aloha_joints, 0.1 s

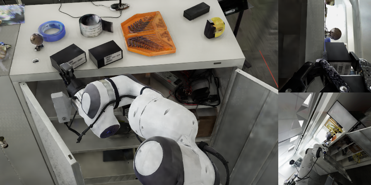R joints -7 61 57 -85 142 154 -107, 674 555 28, 58 81 -2, 1 1 100, 49. Camera -28 6 855, 63 22 -75, 34 -94 0
[-0.115, 1.072, 0.992, -1.489, 2.478, 2.693, -1.861, 0.56]

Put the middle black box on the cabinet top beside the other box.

[-0.116, 1.066, 0.989, -1.497, 2.487, 2.696, -1.864, 0.73]
